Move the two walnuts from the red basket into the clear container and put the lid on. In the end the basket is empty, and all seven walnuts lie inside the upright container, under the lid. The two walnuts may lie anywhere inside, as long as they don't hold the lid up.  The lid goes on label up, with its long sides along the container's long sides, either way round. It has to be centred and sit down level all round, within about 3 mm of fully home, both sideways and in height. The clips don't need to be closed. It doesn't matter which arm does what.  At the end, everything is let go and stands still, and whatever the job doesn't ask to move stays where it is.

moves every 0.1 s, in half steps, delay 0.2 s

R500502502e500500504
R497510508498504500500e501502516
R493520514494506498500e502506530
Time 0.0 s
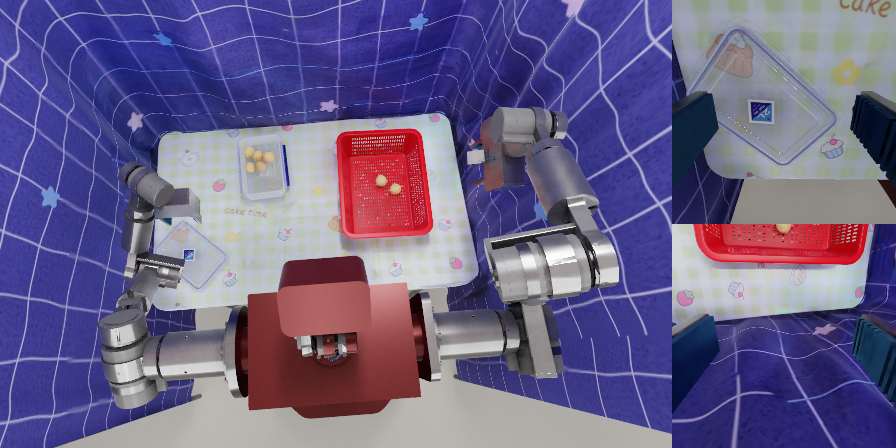C572 R577711355496596526495473596075e568613278 L388765339498600500600502507074e377735299

R489530519490506497500e503510546
R486540525488508495500e504516558
R482550529488510495500e503522568
R473560534486510495500e504530577
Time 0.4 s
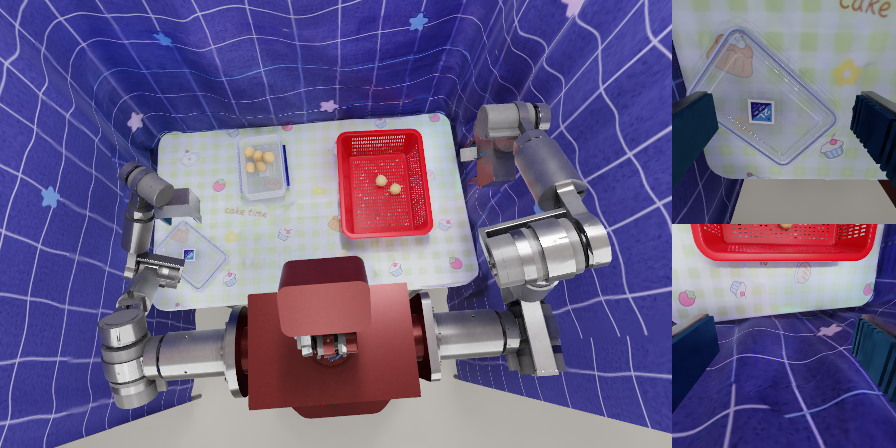C572 R575717358501598520498480598075e567616286 L388765339498600500600502507074e377735299

R467568536486512495500e504540583
R463576535488512497500e504546583
R457582533490514499500e504554583
R452586533492518499500e504560581
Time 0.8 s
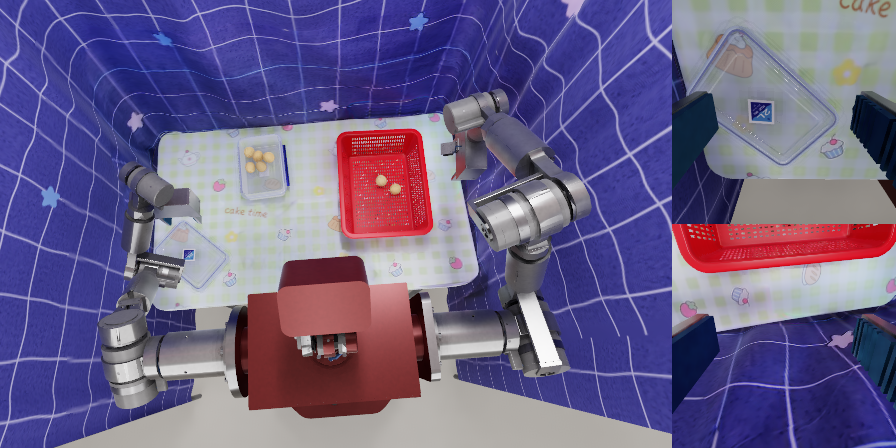C572 R568731366506599511505489599075e568624302 L388765339498600500600502507074e377735299

R448590528492518501500e504568577
R446590524494520504500e505572571
R446586520494522504500e505574565
R447584516496522506500e506576557
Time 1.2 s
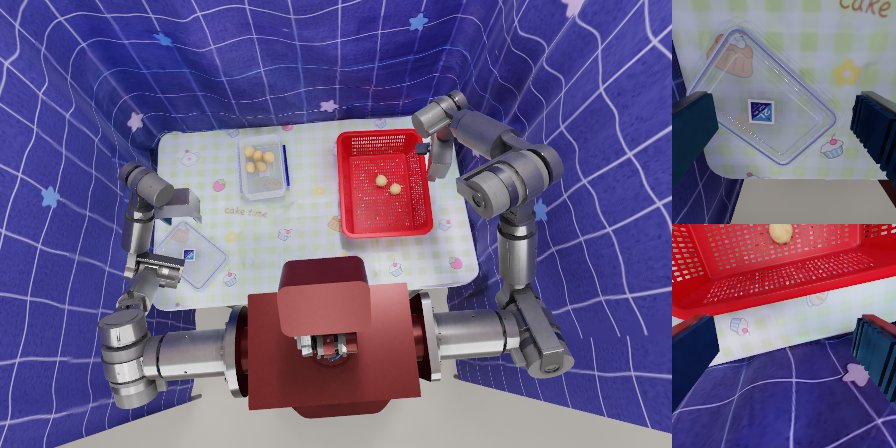C572 R557750372506600505520494598075e569637318 L388765339498600500600502507074e377735299

R453576513498522506500e505570546
R457566509498522506500e503566538
R464560505496522506500e504560530
R472550504498518504500e504552524
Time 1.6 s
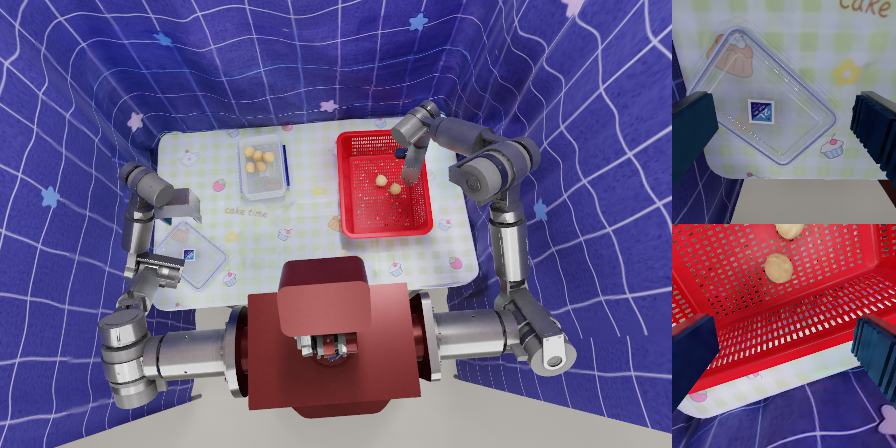C572 R546766375503600502535497594075e569651328 L388765339498600500600502507074e377735299

R482536503498514504500e505536516
R490520501498508502500e503520508
R498508500e502506502
hold
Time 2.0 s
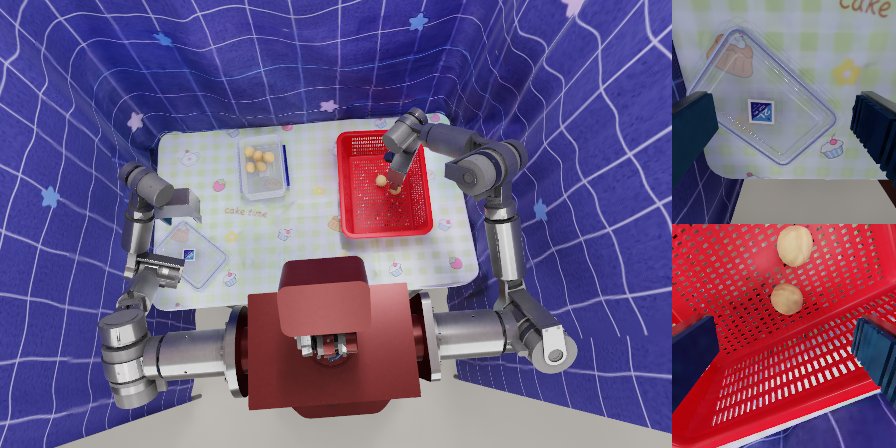C572 R541773376501600500543500590075e570659332 L388765339498600500600502507074e377735299

hold
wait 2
R500534504e498522506
R501608508502502502500e487580519
R504662498e482620521
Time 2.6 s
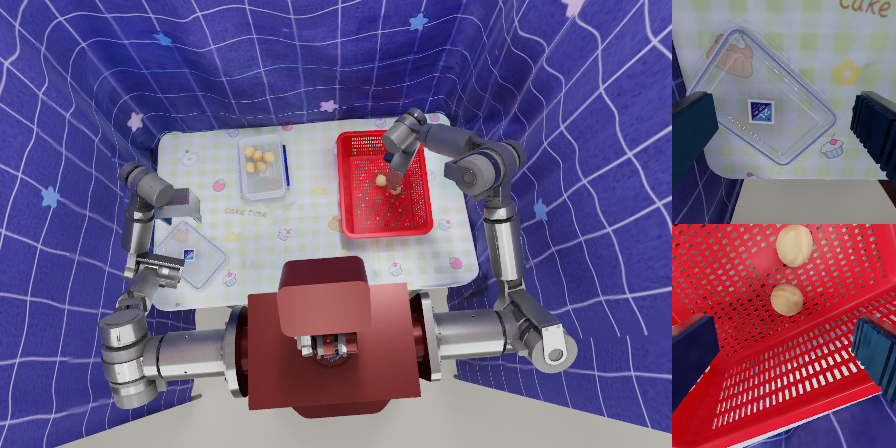C572 R541776377500600500544500590075e569665333 L388765339498600500600502507074e377735299

R505638486e483606511
R501562490e492550503
R498512498
hold
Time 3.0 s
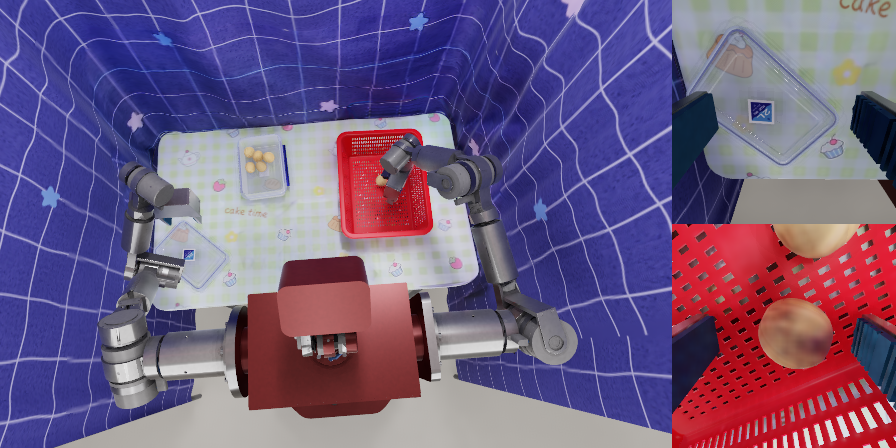C572 R541801375500600499545501589075e567680335 L388765339498600500600502507074e377735299

hold
hold
hold
R500500500500500500460
R500500500500500500460
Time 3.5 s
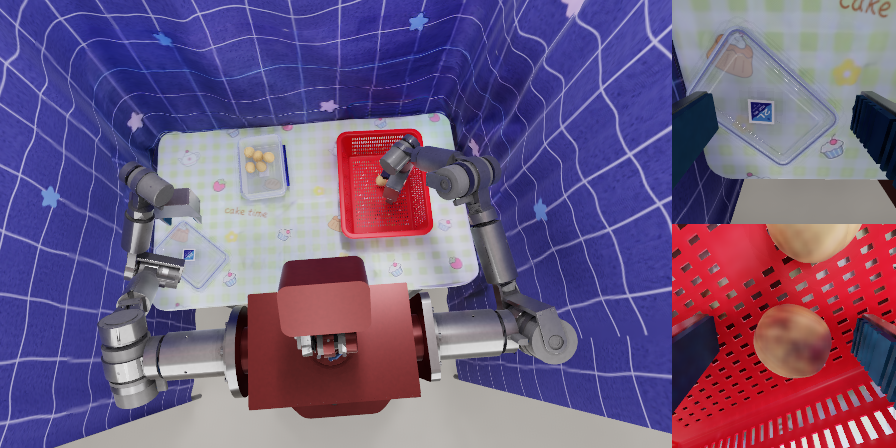C572 R541801375500600500545500589075e567681336 L388765339498600500600502507074e377735299

R500500500500500500473
R500500500500500500486
R500500500500500500490
R500500500500500500490
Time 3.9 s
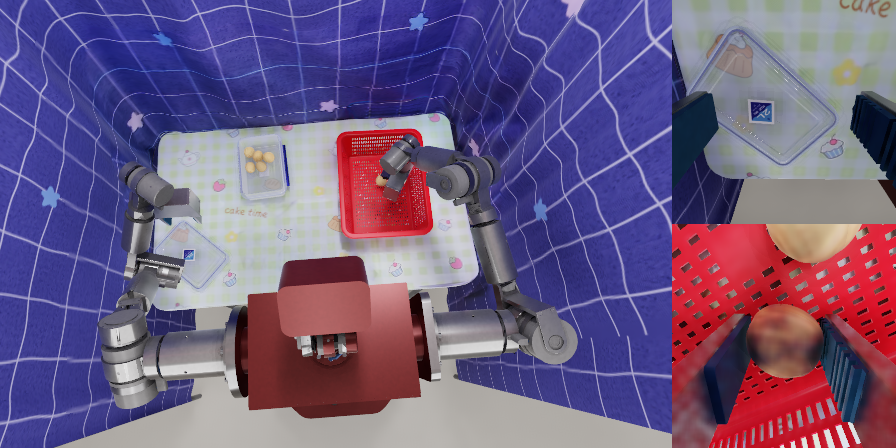C572 R541801375500600500545500589036e567680336 L388765339498600500600502507074e377735299

R500500500500500500490
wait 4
R494498494498496500490e500500500
R476490476496490504490e504492500
R449478452493480508490e510478501
R427464430493468512490e512468501
R410448417493458516490e516460499
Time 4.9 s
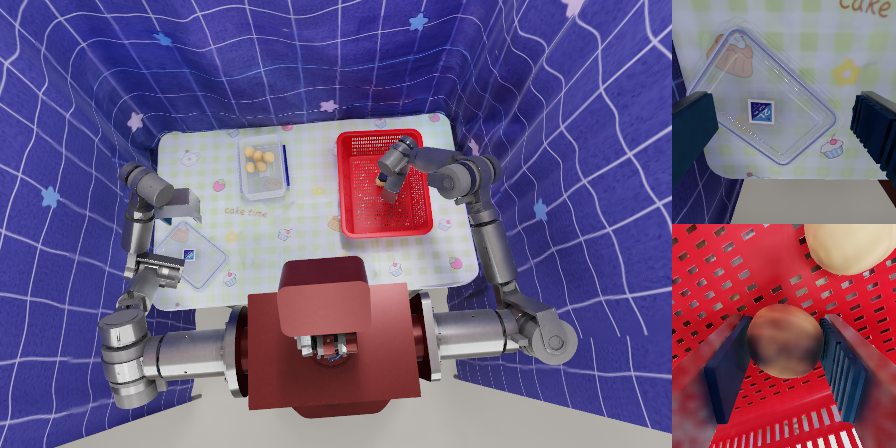C572 R536799370497600497537504593036e568678336 L388765339498600500600502507074e377735299

R402430409497450518490e518454497
R401416403503444520490e518448495
R407408401507440521490e519448493
R417406406511440521490e517452491
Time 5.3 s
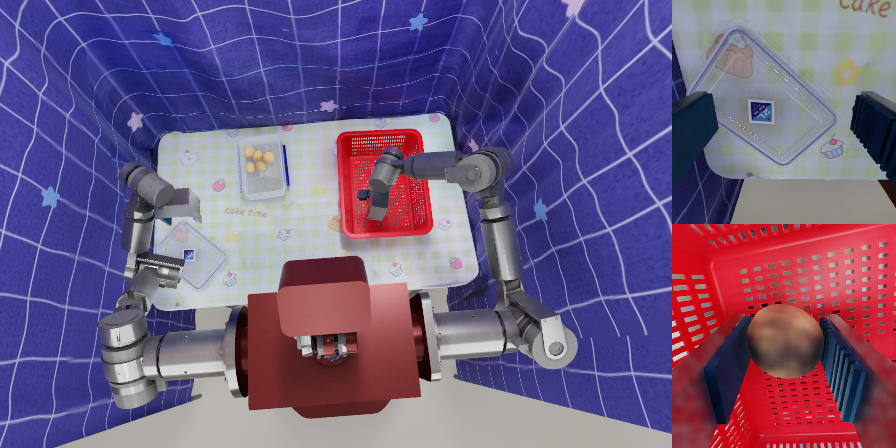C572 R516785349487599491501509600036e571669335 L388765339498600500600502507074e377735299

R434410415515442519490e517454489
R451422428515450517490e513460489
R466442445513462513490e509470491
R482466471510478507490e504482494
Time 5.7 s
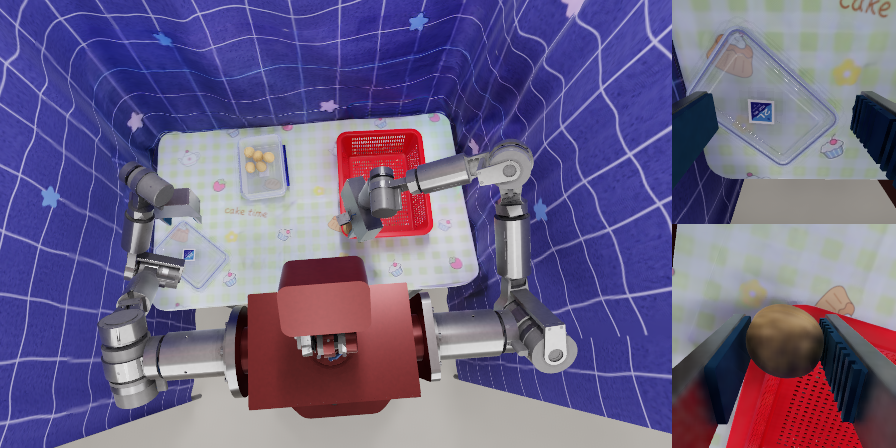C572 R502769332478597492463500593036e574661334 L388765339498600500600502507074e377735299

R493486489504492502490e502494498
R498496498
R502500500
hold
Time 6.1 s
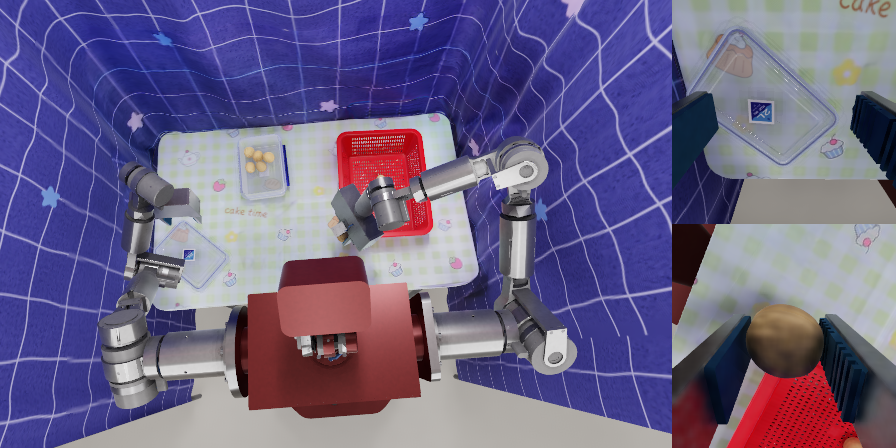C572 R499762327475596493451493587036e574659333 L388765339498600500600502507074e377735299

hold
R488530499e481522507
R463598487498496500490e443570514
R446644466498490500490e415606510
R457618459498490498490e432590503
R480554474498494500490e468544498
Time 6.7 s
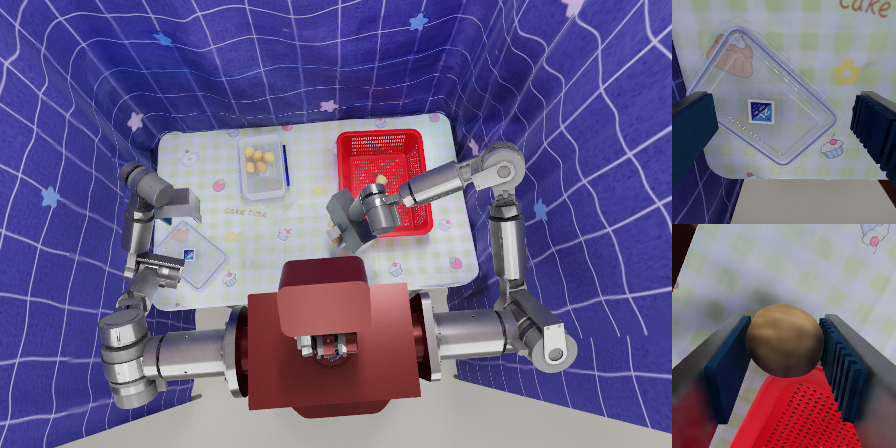C572 R494775326474596493449492586036e569665334 L388765339498600500600502507074e377735299

R498510494
R500500500
hold
hold
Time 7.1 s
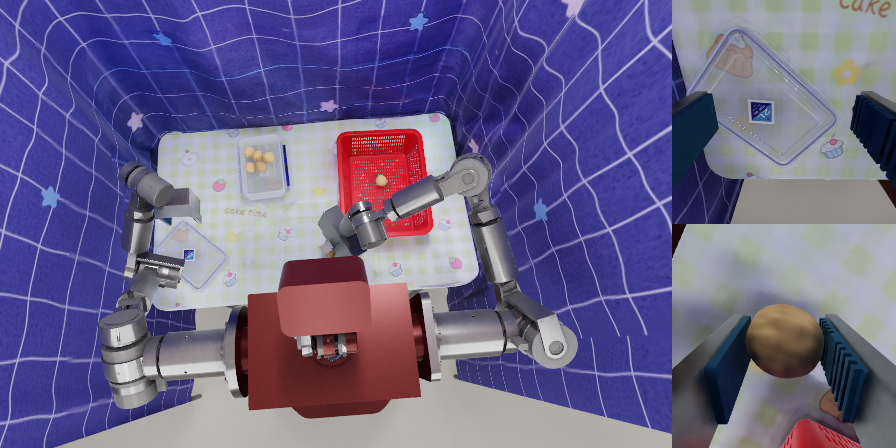C572 R490786321475596491446494584036e560677334 L388765339498600500600502507074e377735299

R498534502e490524499
R492596499e474574496
R494608496e472582494
R499556490e484544495
R498512496
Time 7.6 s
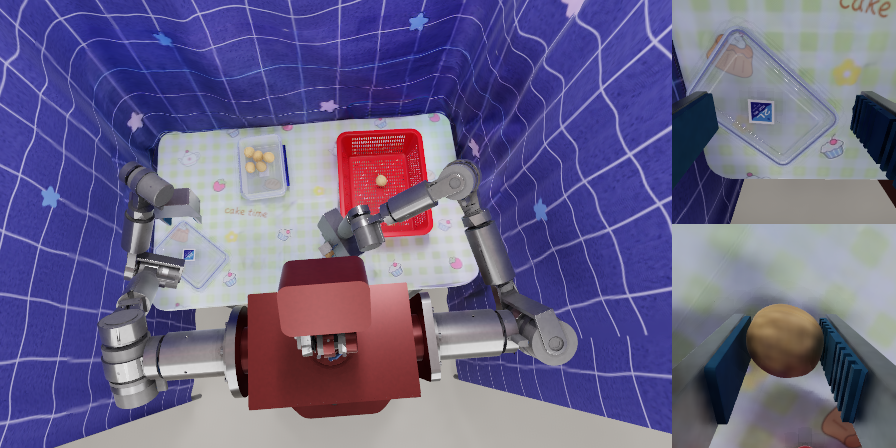C572 R489801321475596491446494584036e558683334 L388765339498600500600502507074e377735299

hold
hold
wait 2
R500500500500500500523
R500500500500500500523
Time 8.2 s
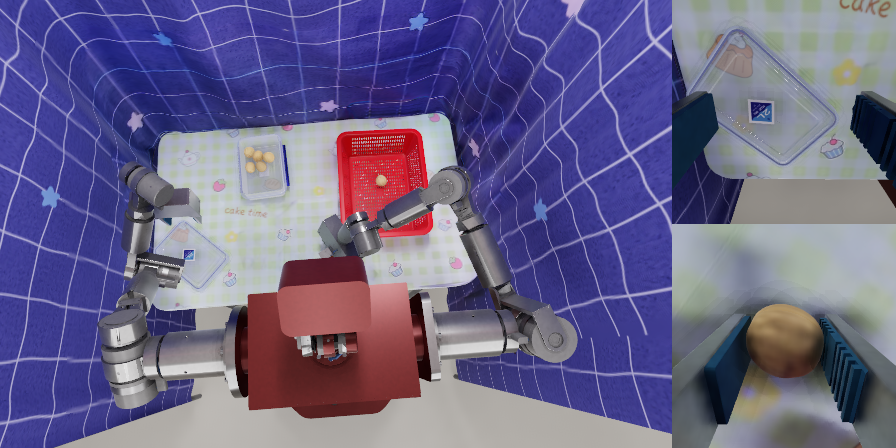C572 R489803320475596491446494584036e557687333 L388765339498600500600502507074e377735299

R500500500500500500510
hold
hold
hold
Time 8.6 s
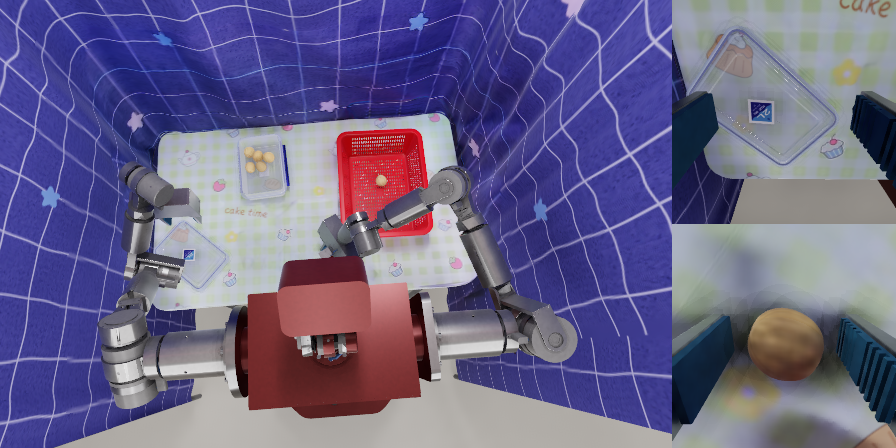C572 R489803320475596491446494584058e558685333 L388765339498600500600502507074e377735299

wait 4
R505482508e504482502
R516436525500504498500e520442505
R525386538502506498500e540402507
R532360532502506500500e550382498
R531370518e547388487
R522412508e531426486
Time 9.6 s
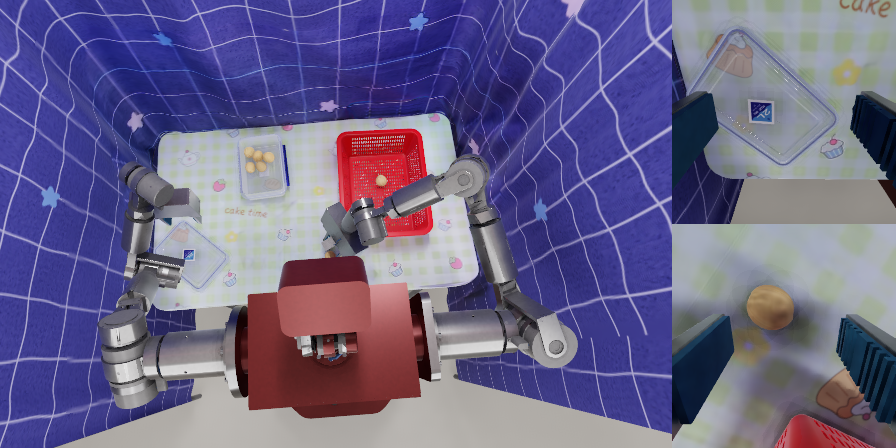C572 R494782326475597492449494586058e563672334 L388765339498600500600502507074e377735299

R508464507e513470493
R502494502
hold
hold
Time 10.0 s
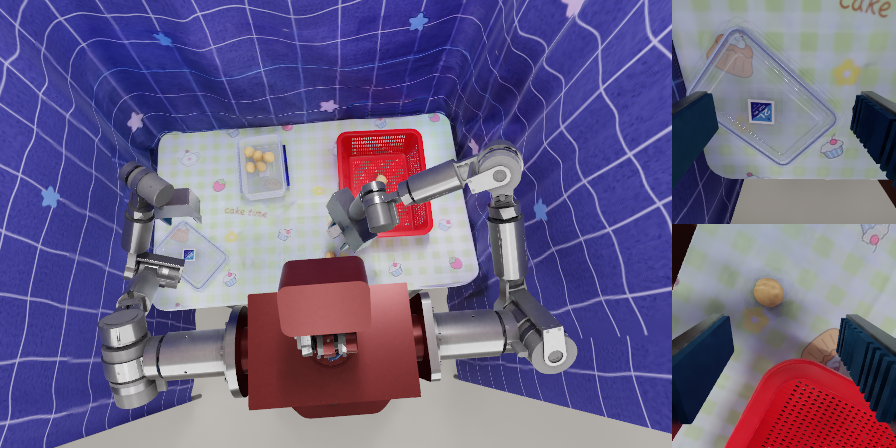C572 R496770328475597493449493586058e568660332 L388765339498600500600502507074e377735299

hold
R505502514502506498500e498498498
R524512558502522494500e500498498
R550520608503542488500e506498500
R576522646505558486500e510500501
R598516664507564486500e512500501
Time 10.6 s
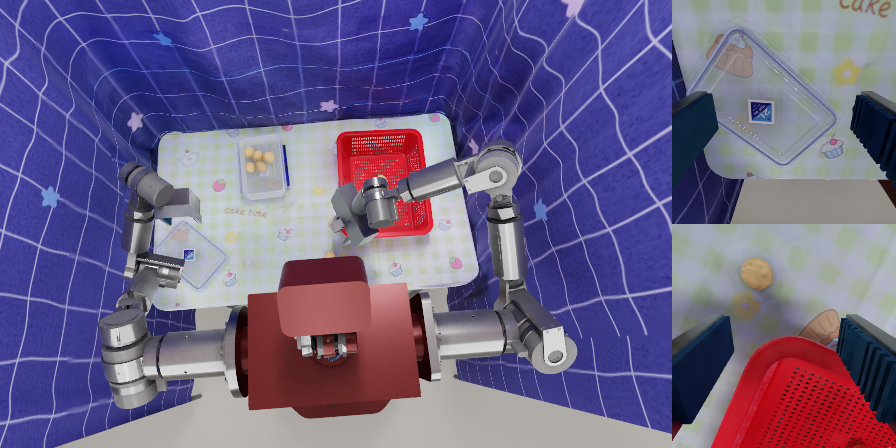C572 R500773336478597497459494591058e568659332 L388765339498600500600502507074e377735299

R613506661509564489500e512498501
R612496647511558491500e512498501
R592490613511544493500e508500501
R559490566506528496500e504500500
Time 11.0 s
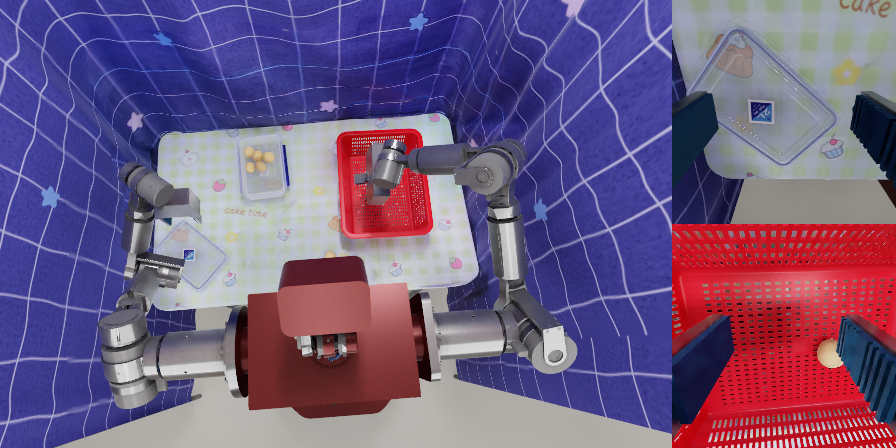C572 R524775374490599513508488599058e570659332 L388765339498600500600502507074e377735299

R522496524502510498500e502498500
R504500504
hold
hold
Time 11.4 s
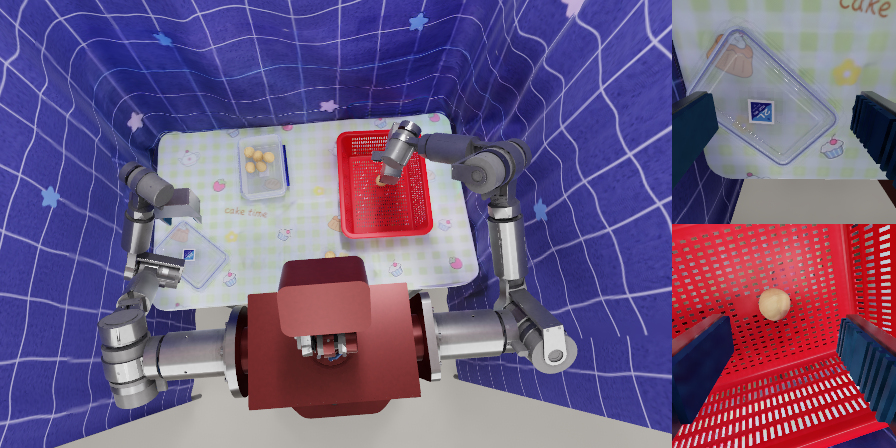C572 R531773382494598516520485597058e571660332 L388765339498600500600502507074e377735299

hold
R498516504e498512504
R497556508e489544511
R497598510500502500500e479576516
R496618506e475592514
R496612496e477590508
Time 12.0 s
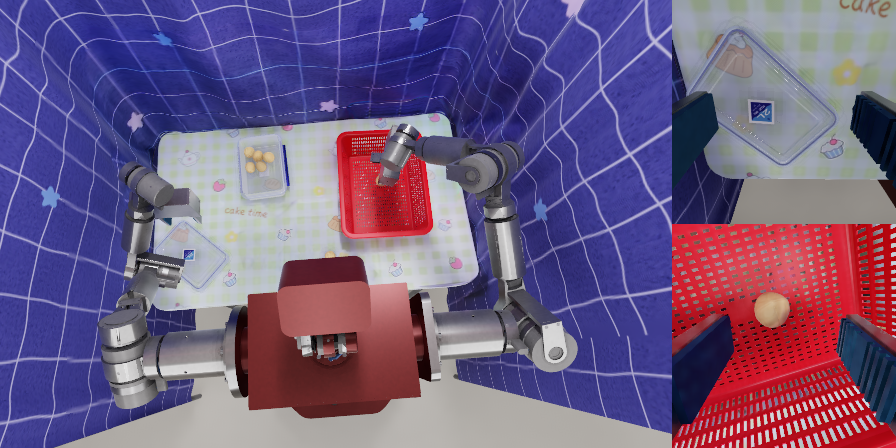C572 R531784384494598517521485597058e569668334 L388765339498600500600502507074e377735299

R497576492e486560503
R498532494e494524500
R500506500
hold
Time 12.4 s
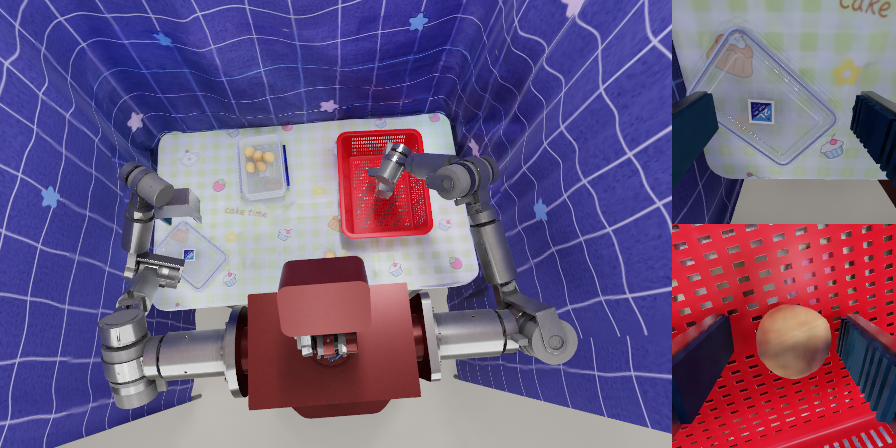C572 R530801383494599515522486597058e566681335 L388765339498600500600502507074e377735299

hold
hold
R500500500500498500467
R500500500500498500467
R500500500500500500487
